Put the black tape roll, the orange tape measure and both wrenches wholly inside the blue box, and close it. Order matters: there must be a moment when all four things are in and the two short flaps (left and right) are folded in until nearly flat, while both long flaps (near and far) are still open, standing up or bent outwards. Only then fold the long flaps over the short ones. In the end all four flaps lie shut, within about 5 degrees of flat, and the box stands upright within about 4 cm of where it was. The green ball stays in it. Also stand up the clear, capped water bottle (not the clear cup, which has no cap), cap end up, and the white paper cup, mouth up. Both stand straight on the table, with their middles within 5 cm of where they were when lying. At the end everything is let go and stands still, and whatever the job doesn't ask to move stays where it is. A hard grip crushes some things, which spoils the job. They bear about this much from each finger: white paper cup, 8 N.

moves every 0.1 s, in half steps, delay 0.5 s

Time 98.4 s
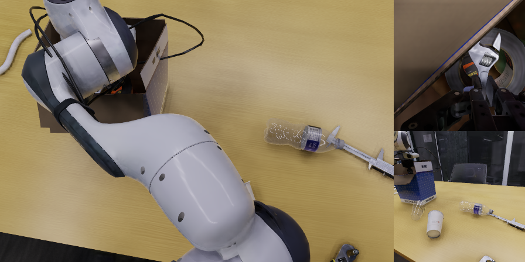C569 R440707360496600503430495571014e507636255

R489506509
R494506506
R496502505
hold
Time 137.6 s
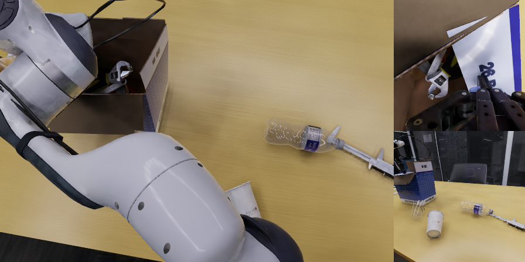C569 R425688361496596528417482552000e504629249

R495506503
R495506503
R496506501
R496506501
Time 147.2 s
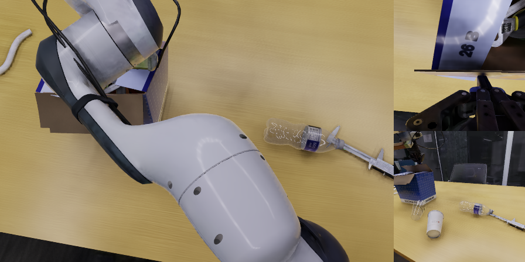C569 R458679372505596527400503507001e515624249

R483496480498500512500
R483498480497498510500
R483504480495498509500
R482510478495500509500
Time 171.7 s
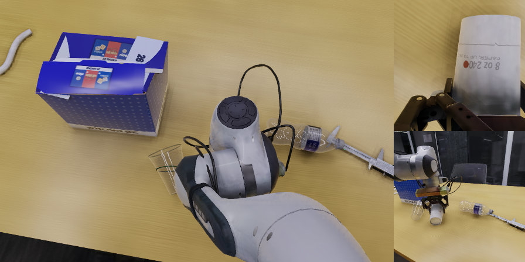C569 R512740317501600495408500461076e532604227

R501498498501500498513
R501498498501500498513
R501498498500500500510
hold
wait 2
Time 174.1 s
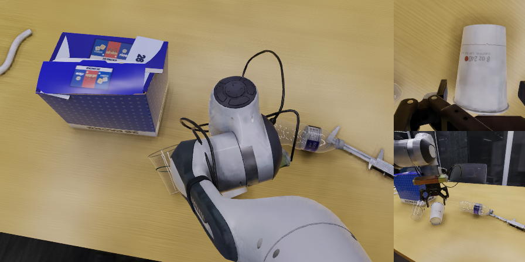C569 R513728316505599490408501461088e532601221

R489534562483498488500
R491524554485498489500
R491516548487498489500
R489516547488498490500
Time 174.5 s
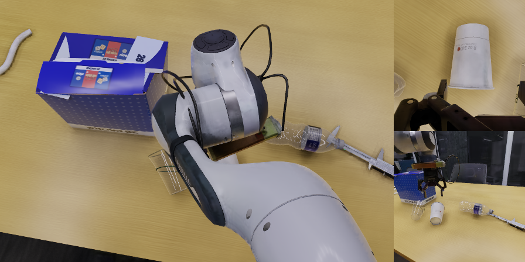C569 R509717319511595471408499461088e530606230

R492518546488498490500
R493522544488498490500
R495524542490498491500
R497524537494498492500
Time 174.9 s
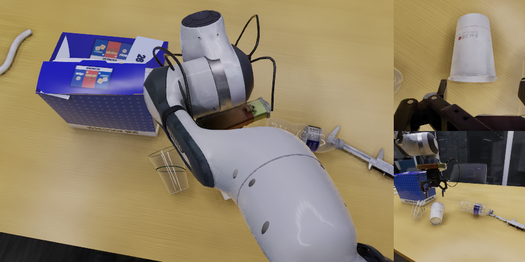C569 R507720324514591462408498461088e528614242

R499524531496500492500
R502520526498500493500
R504518522
R504518520
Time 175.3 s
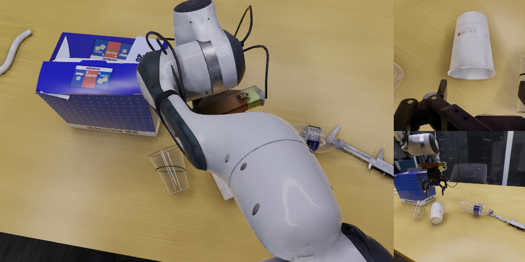C569 R506719327517588456408498461088e526620248

R505520518
R503518516
R501514511
R500508506
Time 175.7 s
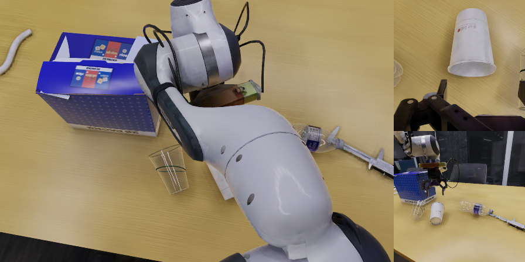C569 R505719329518586453408498462088e525624252

hold
R502496501
R503494499
R501496496
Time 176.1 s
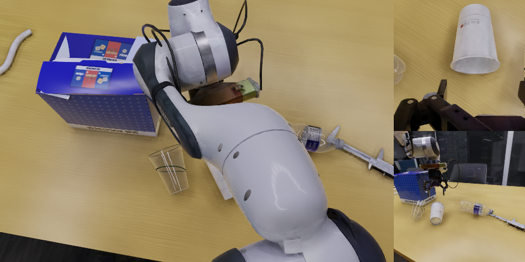C569 R505721331520586453408500461088e525626253

R501498496
R501498496
R501498496
R501498496
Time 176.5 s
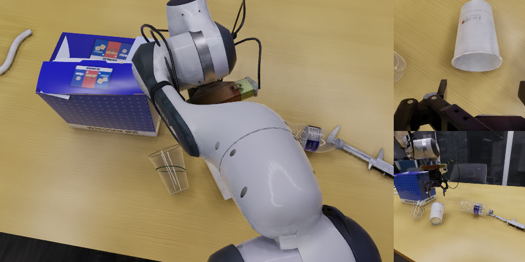C569 R505722332520586453408500461088e524628255

R501498496
R501498496
R501498496499498502460
R501498496499498502460
R501498496499498502460
R501500496499498502460
R501500496499498502460
R501500496499498502469
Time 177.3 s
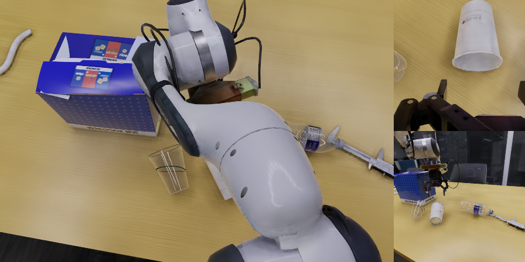C569 R505722332520586453408500461087e524628255

R501502496500500500478
R501502498500500500487
hold
hold
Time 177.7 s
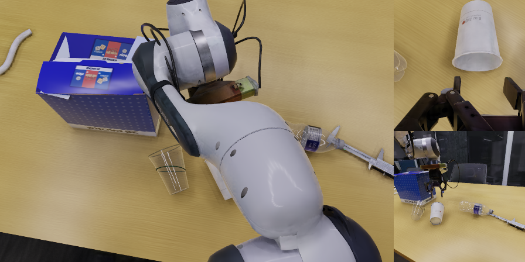C569 R505722332520586453408500461054e524627254

hold
hold
hold
hold
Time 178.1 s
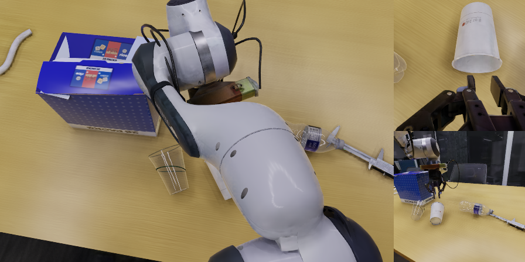C569 R505722331520586453408500461027e524627254

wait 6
R502530492502502501500
R507558483502504501500
R509568478
R517566459498506499500
R521558446498506499500
R521532440500506500500
R520506435501506498500
R517470438503506499500
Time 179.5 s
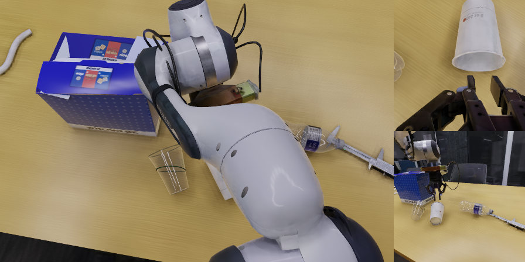C569 R506726331520586454408500461027e524627254

R513444445503506499500
R514436443503506499500
R514436442502506501500
R517446432
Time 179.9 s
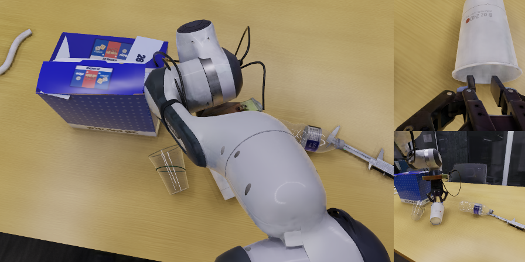C569 R509736325519586452408499461027e526625253

R518454428
R518464422
R516472421501504504500
R516482421501504504500
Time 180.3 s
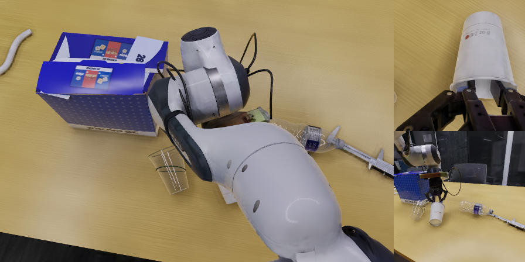C569 R512730318520586453408500461027e528618246

R516488421501504504500
R516492423500504506500
R514496427502502507500
R512496435502502507500
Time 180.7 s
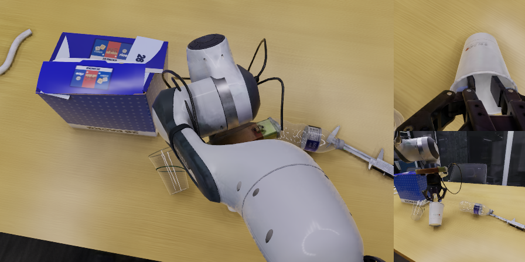C569 R516724311521586453408502462027e529611238

R510496442502502507500
R501474463502504507500
R495454484502504507500
R484426510502504507500
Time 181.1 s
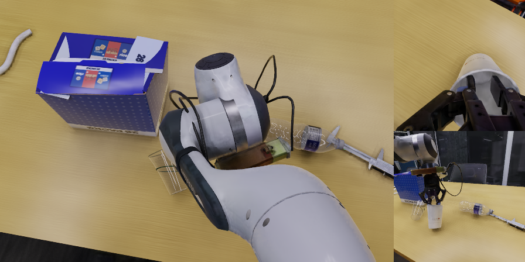C569 R520722298522585452407502462027e531605229

R477406526500502506500
R472384544498502506500
R462372560496502505500
R465404550496502505500
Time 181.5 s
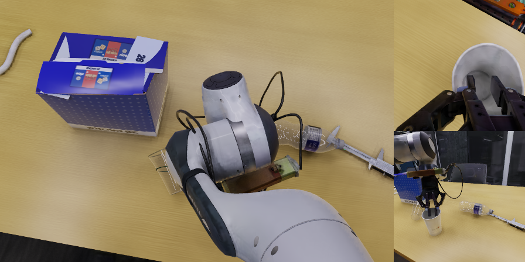C569 R523722290522585453408502462027e532602222

R468440534494502505500
R475474519494502506500
R478490510492502506500
R481496509492502506500
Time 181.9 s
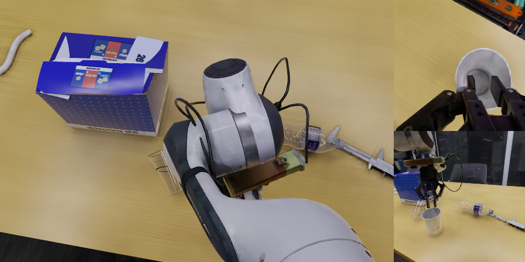C569 R523710293521587455407503462027e532600217

R481494509492502504500
R484494512494502505500
R488492513
R493492510
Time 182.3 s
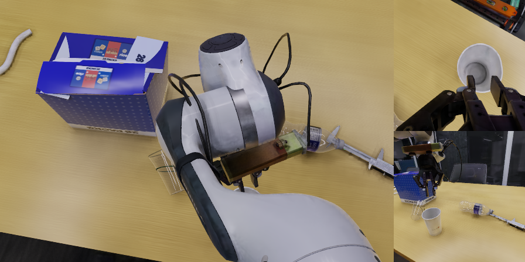C569 R521701297521587456407503462027e532600218

R498494506
hold
hold
R501500496
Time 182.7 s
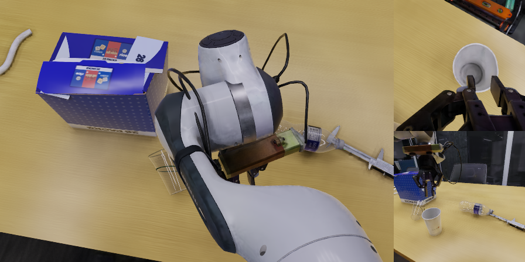C569 R519701298519586453407500463027e532601220

R501500496
R501500496
R501500496
R501500496
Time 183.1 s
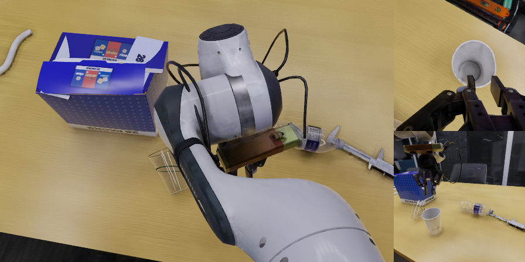C569 R518700299518586452407499463027e532601221

R501500496
R501500496
R501500496
R520506508505492510540
R540512519510486520540
R561518532518480531540
R576520538522478538540
R580520540523474541540
R577520541525474541533
R573522542525472539524
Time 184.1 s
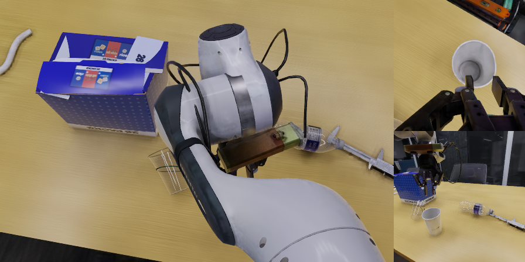C569 R519700300518586453408498461035e532601221

R571522541528472538516
R570522543528470536507
R570522543528470536500
R572522544531470535500
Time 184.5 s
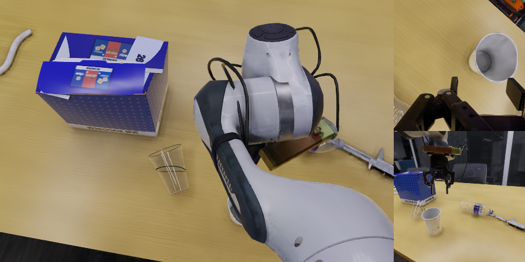C569 R529703305506592462415485450069e535600218

R572524546532472533500
R573526548532472531500
R574528551532472531500
R576530553533470529500
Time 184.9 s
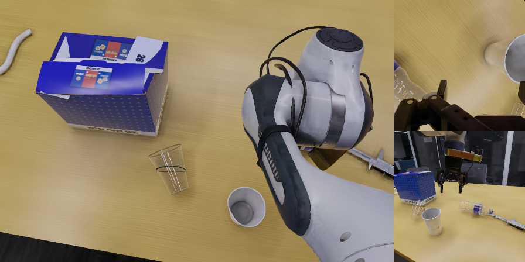C569 R540705312491596473427475436089e539600217

R576530557535470530500
R579530562535472528500
R580528567536472526500
R560522555526480517500
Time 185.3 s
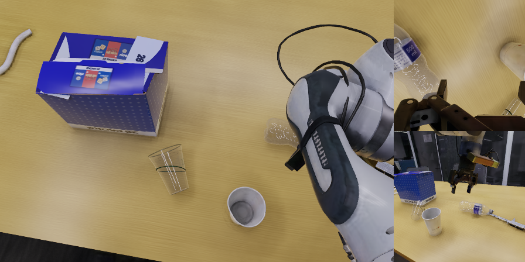C569 R551707317477596484442474423089e542600218

R557522551525482514500
R550520549525482514500
R548516547524484516500
R541514536517488512500
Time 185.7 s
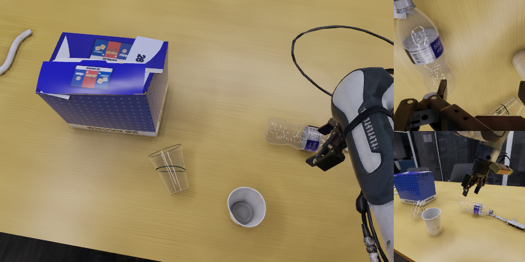C569 R561710322462593496459479411089e547602221

R539514531513490511500
R531512529512490510500
R527510527512490510500
R528510525510490509500
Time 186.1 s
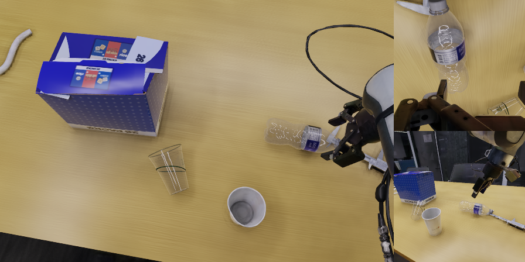C569 R568712327455589504469488406089e551605226

R528510524510492507500
R526510523508492507500
R524510522508492507500
R521510519508492509500
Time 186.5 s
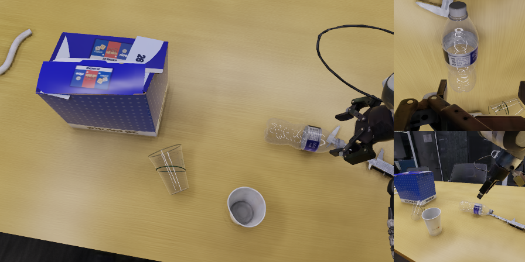C569 R572714330450586508473494404089e554607228

R517510518505496506500
R514510515503498505500
R510508514
R507506511
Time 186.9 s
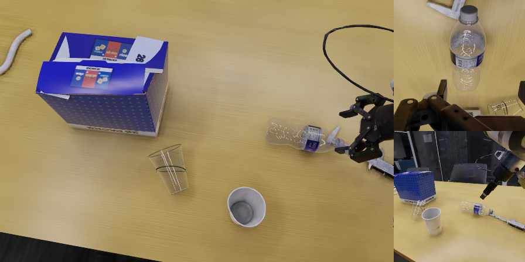C569 R575714332447584510478498403089e556609230

R507506511
R507506511
R508506509
R505506506
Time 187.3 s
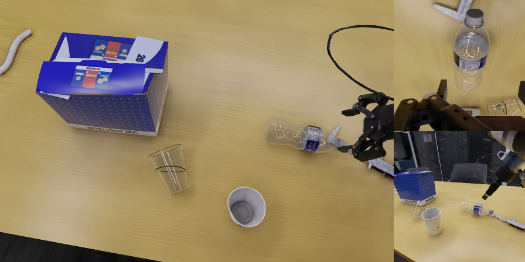C569 R577715333445583511479500402089e558610232

R503504503
hold
hold
R498496499
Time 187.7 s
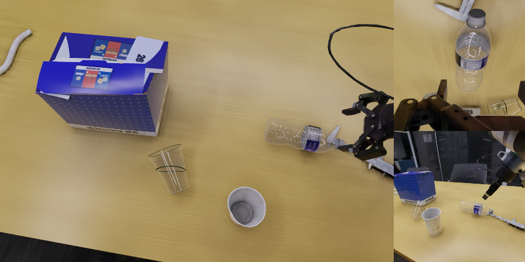C569 R577715334445583511480500402089e558611232

R498496499
hold
hold
hold
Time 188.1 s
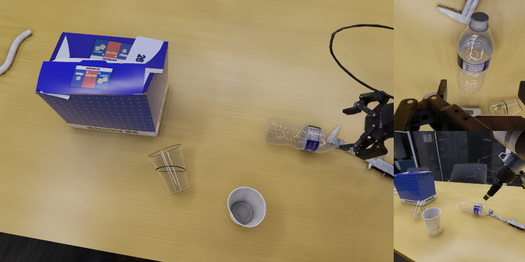C569 R578716334444582511480500402089e559612234

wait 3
R485526500
R472552502
R461578505
R457598510
R465588510
R470580509
R474566509
R479556508504502495500
R484546505504502495500
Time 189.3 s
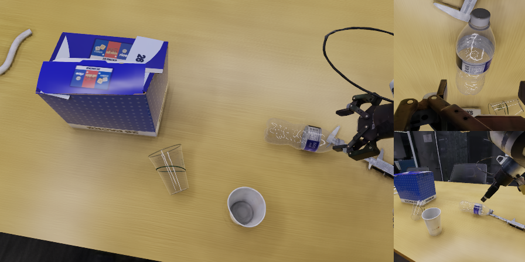C569 R574720335443581511480499402089e559612235

R484540503504502495500
R486536504
R488534505
R489532503
